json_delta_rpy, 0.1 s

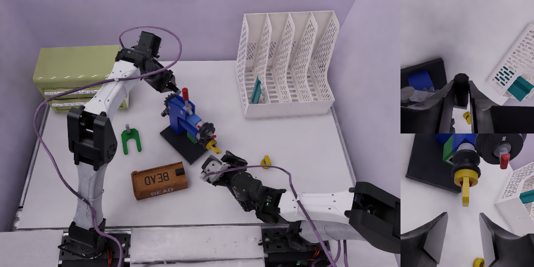R 231 -89 117, 86 44 -26, 49 -56 66, 45. L 501 78 155, 47 -24 -85, 57 -65 50, 19. Camera -165 16 952, 51 -4 -86, -4 -100 2

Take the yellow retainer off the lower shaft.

{"right": {"position": {"x": 6.1, "y": 2.3, "z": -2.1}, "rotation": {"roll": -0.2, "pitch": 0.0, "yaw": -0.1}, "grip": 0.53}, "left": {"grip": 0.00}}
